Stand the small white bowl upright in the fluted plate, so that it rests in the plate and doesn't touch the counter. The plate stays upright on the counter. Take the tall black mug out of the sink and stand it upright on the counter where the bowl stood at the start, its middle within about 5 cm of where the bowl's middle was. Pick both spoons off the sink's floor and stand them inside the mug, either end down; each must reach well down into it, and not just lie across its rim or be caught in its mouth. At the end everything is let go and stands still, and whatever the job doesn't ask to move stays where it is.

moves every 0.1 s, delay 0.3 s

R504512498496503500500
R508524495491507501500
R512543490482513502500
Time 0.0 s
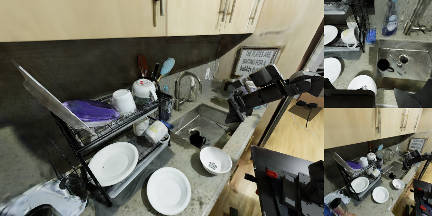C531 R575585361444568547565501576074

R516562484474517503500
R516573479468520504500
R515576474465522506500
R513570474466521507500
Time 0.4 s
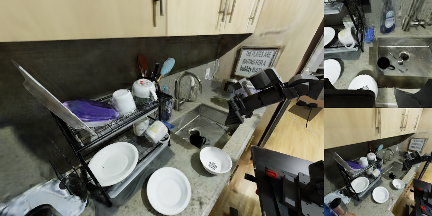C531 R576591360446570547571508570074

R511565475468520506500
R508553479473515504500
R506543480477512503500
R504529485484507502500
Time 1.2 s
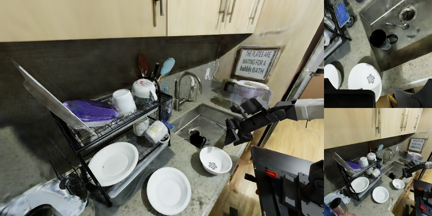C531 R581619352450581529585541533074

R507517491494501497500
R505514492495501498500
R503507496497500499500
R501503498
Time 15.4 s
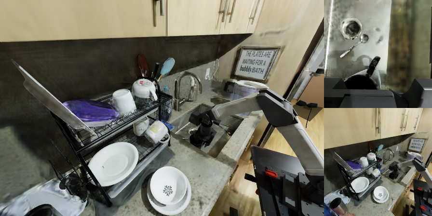C531 R560653382519593533575508434050

hold
R500499500500500500460
R500500500500500500460
R500499500500500501465
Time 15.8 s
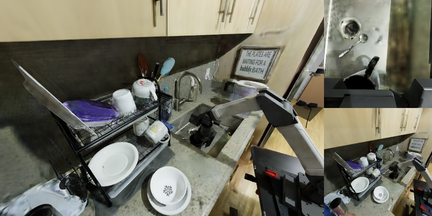C531 R561653382519593533575507435050

R500499500500500500487
R500500499500500500495
R500500499500500500495
R500500499500500500495
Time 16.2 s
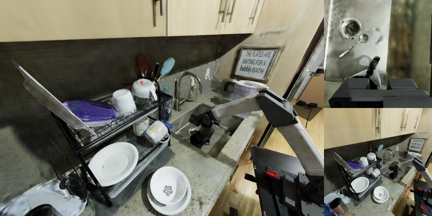C531 R561653382519593533575508435006

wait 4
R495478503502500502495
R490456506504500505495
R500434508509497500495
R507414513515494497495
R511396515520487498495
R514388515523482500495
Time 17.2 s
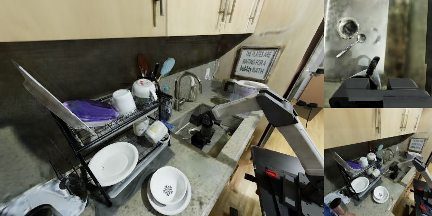C531 R563652380522593530576503435006

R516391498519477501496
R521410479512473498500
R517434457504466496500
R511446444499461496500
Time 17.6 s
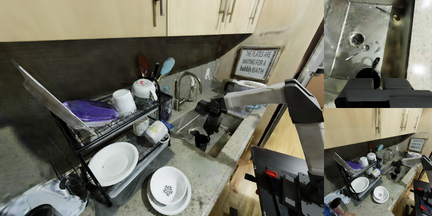C531 R569627382521587544583508444000

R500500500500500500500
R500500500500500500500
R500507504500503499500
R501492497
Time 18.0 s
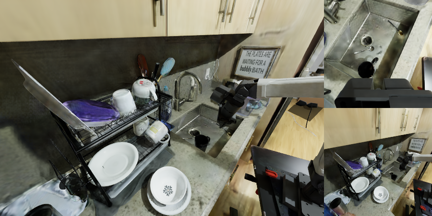C531 R576607371509584553595508470000

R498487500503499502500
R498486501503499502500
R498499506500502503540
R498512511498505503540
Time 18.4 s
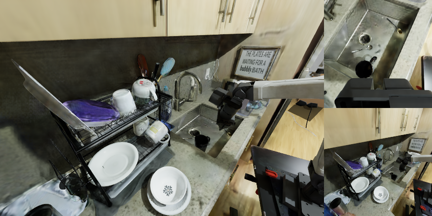C531 R576611372513585551594505468000

R492531517495508505540
R488550522492512506520
R486562520488512506500
R485560517488512507500
R485544513490510508500
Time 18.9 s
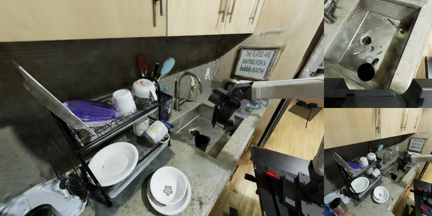C531 R575614376512585551593509464048

R484530511493508508500
R486514508496506507500
R487505508499504506500
R489500508500503505500
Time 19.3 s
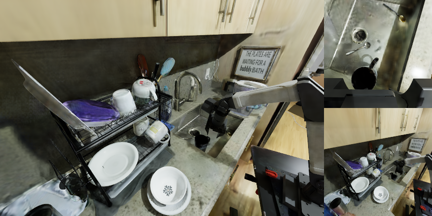C531 R573632380514591540588507454049

R490500508500503504500
R490500508500502504500
R491501507500502504500
R494502505499502503500
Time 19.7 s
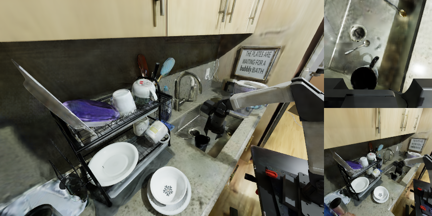C531 R572635380513592538587508451049

R497502503
R498501502
hold
hold
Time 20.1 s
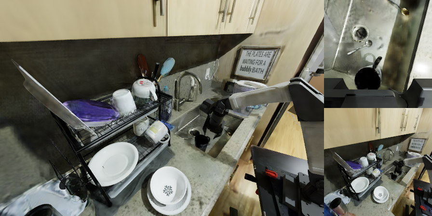C531 R570634382511592538586510450049

hold
R506518496498500497500
R511536493496500494500
R509549494496500495500
R510555494496500495500
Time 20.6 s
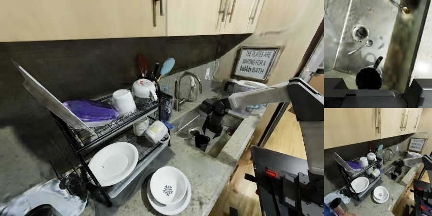C531 R569635382510592537585511449049

R507543496498500496500
R505529497499500497500
R505516497
R506509495
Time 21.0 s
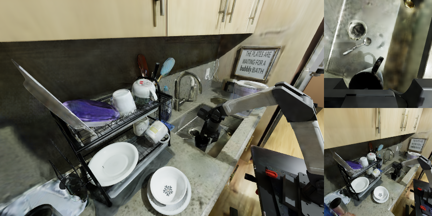C531 R568648383511593536585509449049

R507507494
R507507494
R507507494
R507507494
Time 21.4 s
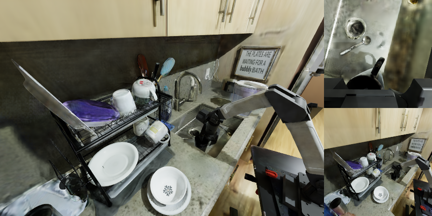C531 R568652384511593536585510449049

R507506495
R505503497
R503501499
hold
hold
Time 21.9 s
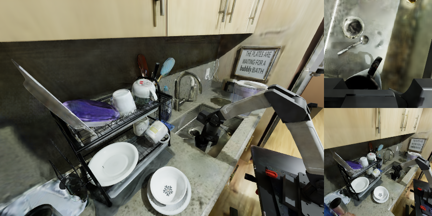C531 R569653383512593535585508449049

hold
hold
R499500500500499500460
R499500500500499500460
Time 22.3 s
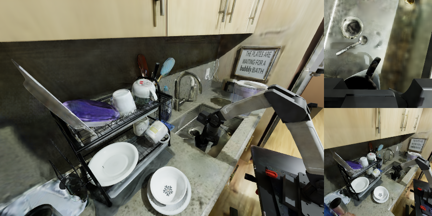C531 R570653383514593535585507449049

R499500500500499500465
R500500500500500500487
R500500499499500500494
R500500499499500500494
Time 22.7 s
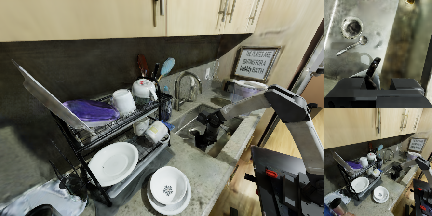C531 R570653383513592536585507449010

R500500499499500500494
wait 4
R494479503502499503494
R488459508504499505494
R493440508508497502494
R496423513514496500494
R499408515519492501494
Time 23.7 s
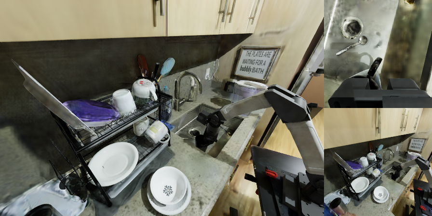C531 R571653382515593534586505448007

R500399515522488502494
R500399507521484504494
R504405496517482503494
R505417483513480502494
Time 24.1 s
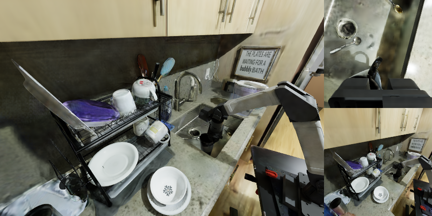C531 R576642379521592534588498453006

R506426472509478501494
R501438461506475502494
R496446453503472504494
R488464445499469506494
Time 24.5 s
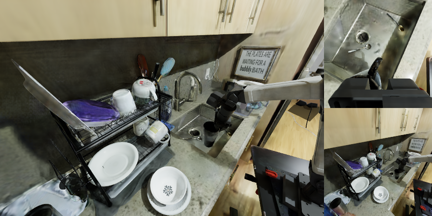C531 R577620377513588546594504466006

R483479440495467506494
R482497445491466505494
R484509452489465505494
R489512472492475506494
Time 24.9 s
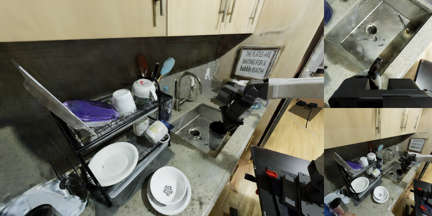C531 R577607360500589546600502497006

R491510486497483507494
R492503495501491507494
R494504496501495506494
R498502495500497504494
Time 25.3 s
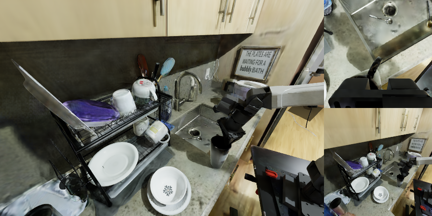C531 R574614347489594532597502526006

R499501494500498503494
R499501494
R499501495
R499501495
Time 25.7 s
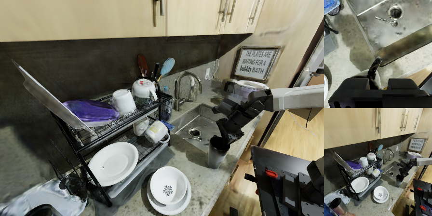C531 R573615347484593533595506530006

R499501495
R499500495
R499500495
R499500496
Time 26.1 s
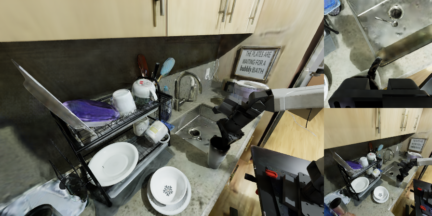C531 R573616347483593533595506530006

R499500496
R499500497
R499500497
R500500497
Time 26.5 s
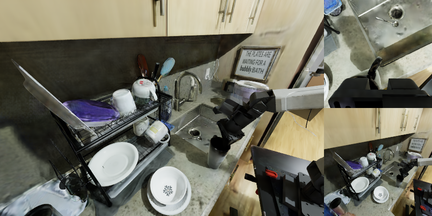C531 R573616347482593533595507531006

R500500498
hold
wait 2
R500500499499499499540
R500500500499500499540
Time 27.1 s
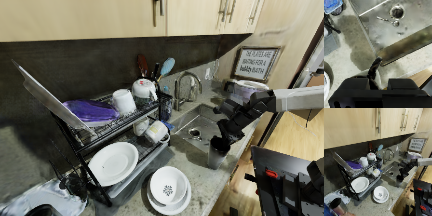C531 R573616346482593533595508531006

R500500501500500500540
R501499506502501499523
R501499507503501499500
R501499507503501499500
R500499506
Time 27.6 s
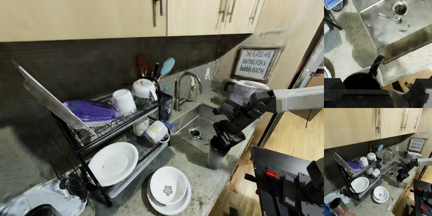C531 R572616344481594529594509533054

R500499506
R500499505
R499479508503502502500
R498459511504502505500
